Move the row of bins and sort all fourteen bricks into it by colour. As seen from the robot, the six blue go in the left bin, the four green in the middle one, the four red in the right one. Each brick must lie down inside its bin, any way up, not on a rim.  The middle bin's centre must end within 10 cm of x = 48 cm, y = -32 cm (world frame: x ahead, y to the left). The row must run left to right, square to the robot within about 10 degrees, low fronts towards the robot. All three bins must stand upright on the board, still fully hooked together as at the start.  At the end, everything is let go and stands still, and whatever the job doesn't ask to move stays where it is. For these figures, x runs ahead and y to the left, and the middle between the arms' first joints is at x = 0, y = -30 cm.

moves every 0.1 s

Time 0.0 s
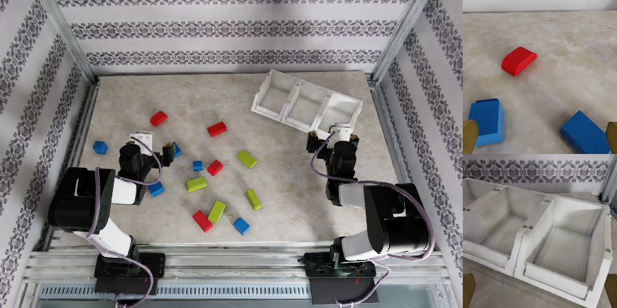C560 R574711390511528596599498489093 L429723390513540591599496487093

R500501506496501502500 L507501504497503502500
R501501512493502503500 L515502509494506505500
R502500526484505508461 L532500518487514511467
R502496538479507512461 L548496527483522516467
R503501543471510514479 L558497529479527521482
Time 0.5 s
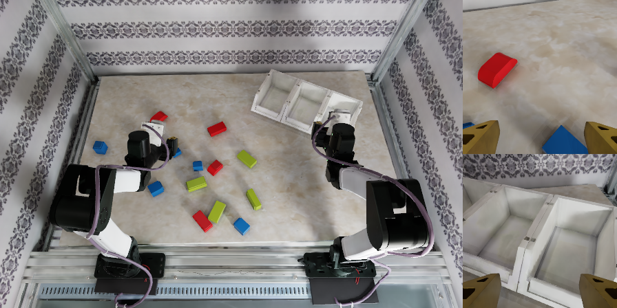C560 R574708400511539591599502487055 L439721398520549585597503475061

R505513538465512515500 L560506523474529523500
R506524532460514515500 L560521514468531525500
R507528527457516515500 L558529508466531526500
R507526524458517514500 L557527506466532525500
R507523521458518513500 L556524504467532525500
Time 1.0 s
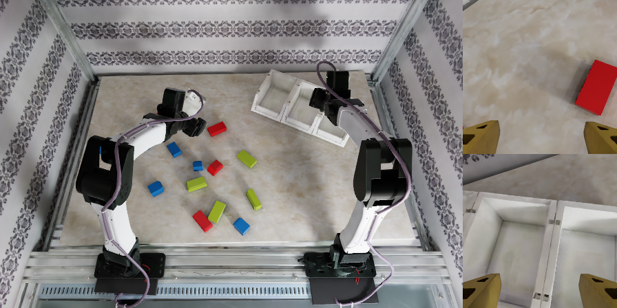C560 R575708423514572568595510469055 L465719414529575559578517440060

R506522506464515510500 L555520505467532523500
R505522493469513508500 L554518503467532522500
R505522478476509505500 L538520489470527518500
R504515479484506503500 L521524472472521516500
R504511482489504502500 L501526457475514513500
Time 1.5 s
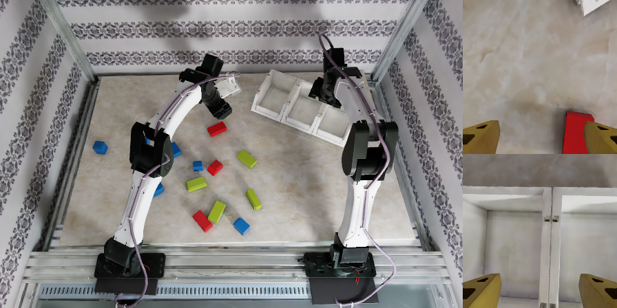C560 R575712426515587546590507458055 L485719426526590536554517418060

R504507489493504501500 L495521463480509509500
R504504494496503501500 L494517469485505505500
R504502497497503501500 L498511480490504502500
R503502499 L500510485492503501500
R502502499 L501510486493503501500
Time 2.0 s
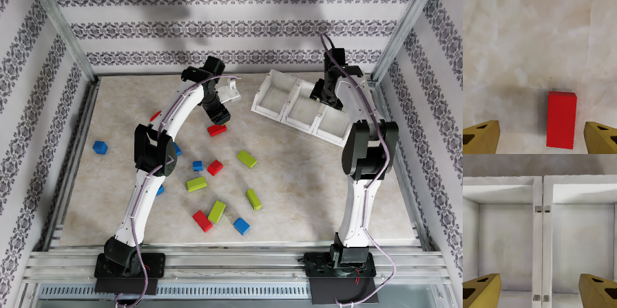C560 R576713423515590542589506455055 L484722420522595524549511413060

R500502499 L501508489494502500500
R500502499 L502507493496502500500
L502505496
L502502499
L502498501
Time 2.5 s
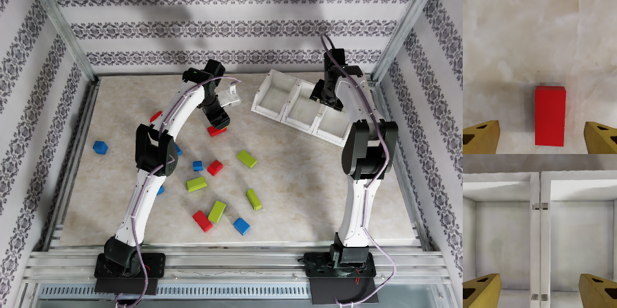C560 R576713423515590540589506454055 L484726417521596517547505412060

L502496502
L501497502
hold
hold
hold
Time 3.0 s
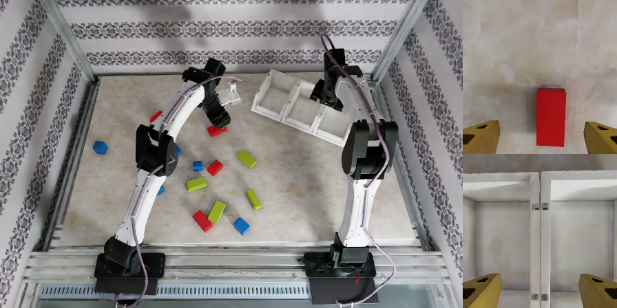C560 R576713423515590540589506454055 L484724417522596518546506412060

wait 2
R499513500498500500500 L502513497498500501500
R498526500495500500500 L504526495495500502500
R498538499492500500500 L503537493493500503500
R498544498491500500500 L500546491491500504500
R498534498493500500500 L498537493493499503500
R498522498496500500500 L497526495495499502500
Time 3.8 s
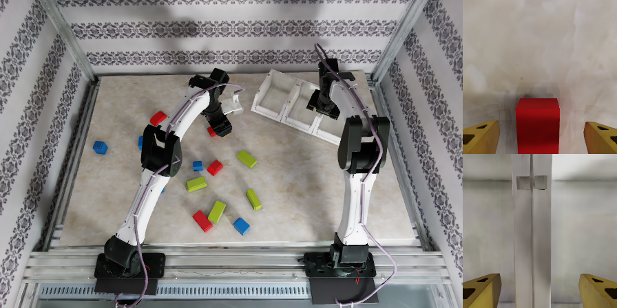C560 R576727422515594530589500454055 L485736414518598510545500411060

R498511499 L496518497496498502500
R498508500499500500500 L496515499497498501500
R498507500499500500460 L496517499497498501500
R498507499499500500460 L496516500498498501500
R498502500500500500472 L496516499497498501500
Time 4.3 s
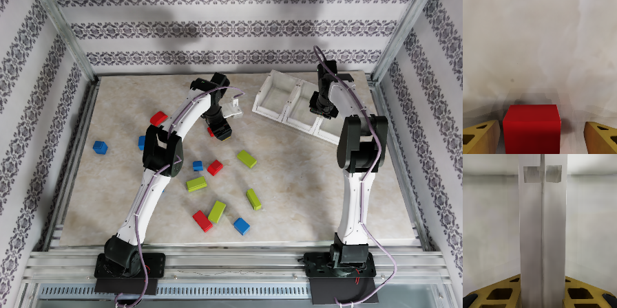C560 R576729422515595529589500454016 L484741413517598507545498411060

R499497500501500499493 L495520498497498502500
R499497500501500499493 L496513500498498501462
R499498499501500499494 L497507501499498500462
R499498499 L497500501500498500460
R499498499 L498494501501498499470
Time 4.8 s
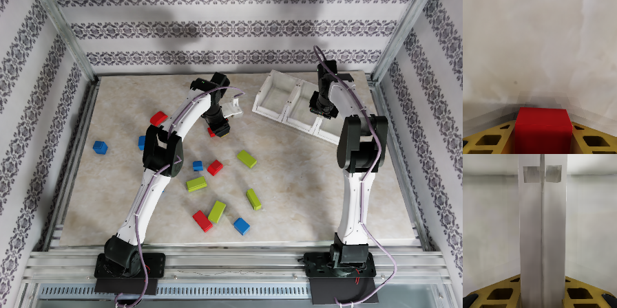C560 R576729422515595529589500454016 L484741414517598508545499411031

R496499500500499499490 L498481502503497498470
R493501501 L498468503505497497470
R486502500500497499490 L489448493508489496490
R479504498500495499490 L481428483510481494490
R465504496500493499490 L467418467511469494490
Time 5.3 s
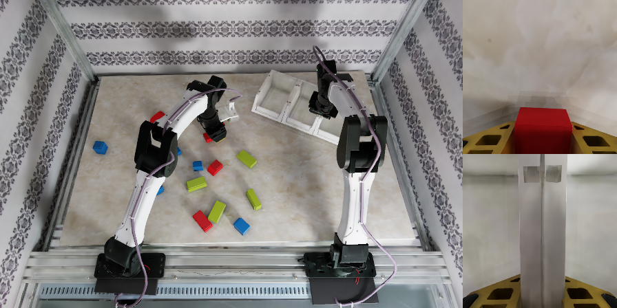C560 R575729422515595529589500454016 L481739407515599503550495413031

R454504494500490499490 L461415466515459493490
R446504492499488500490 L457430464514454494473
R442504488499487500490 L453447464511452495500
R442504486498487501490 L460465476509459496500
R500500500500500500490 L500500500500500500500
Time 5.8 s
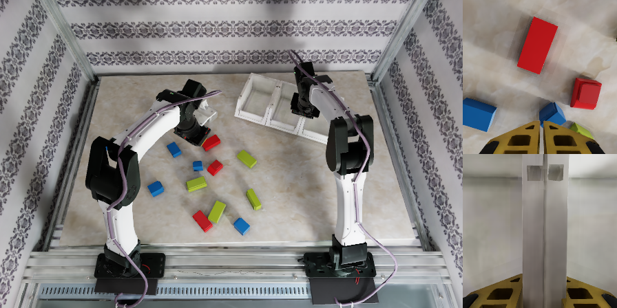C560 R559729422514593533594499465016 L467715386515597516582497443000

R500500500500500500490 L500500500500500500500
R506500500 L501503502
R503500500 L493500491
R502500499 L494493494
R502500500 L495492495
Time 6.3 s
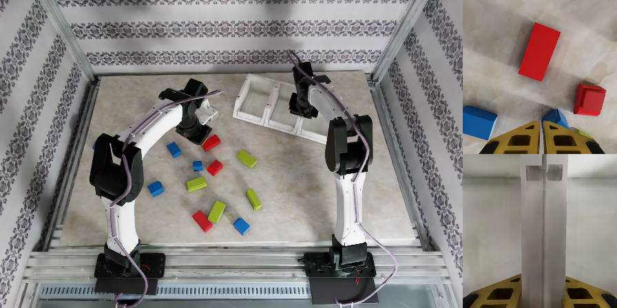C560 R558729422513593533594500466016 L468717388515598515581497441000

R502500499 L495492495
R502500499 L498492501504502499540
R502500499 L503491508507507498540
L514489525513517497540
L523489538518526497521
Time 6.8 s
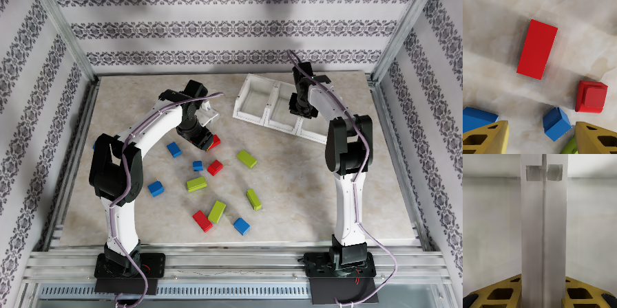C560 R558729422513593533594500466016 L469718388516597516576498435052

L525489542519527496513
L525493541518524497500
L518508530511516498500
L514518523506510500500
L510532517500506501500
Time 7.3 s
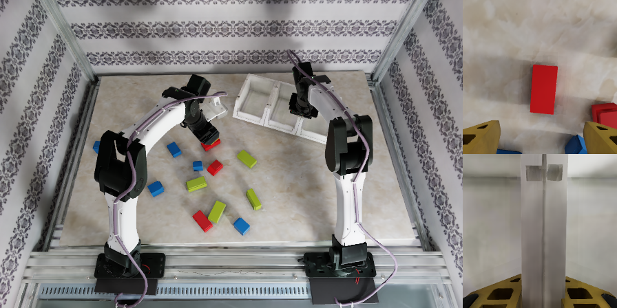C560 R558729422513593533594500466016 L474717396522595524561505421059

L508543512496504502500
L506545509495503502500
L505542506495502502500
L505531506497502501500
L505523506498502500500
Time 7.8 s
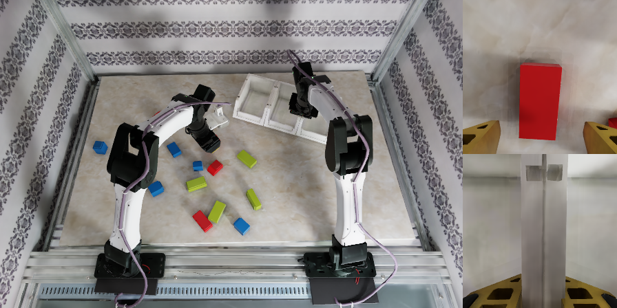C560 R558729422513593533594500466016 L473733396517598513560500420059

L503520503498502501500
L502519500497502501500
L502519500498502501500
L501520500497502501500
L501522499497501501500
